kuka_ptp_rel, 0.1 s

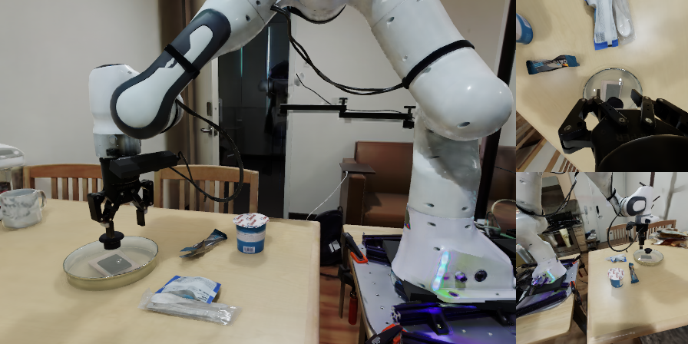R joints -9 34 12 -105 -12 138 36, 646 16 111, 0 -2 -100, 43 90 -2, 71. Camera 257 614 399, 15 -96 -23, -99 -16 2

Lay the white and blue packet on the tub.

PTP_REL {A1 -0.32, A2 -1.67, A3 0.54, A4 -3.27, A5 0.05, A6 1.73, A7 -1.23}
GRIP(71.1)
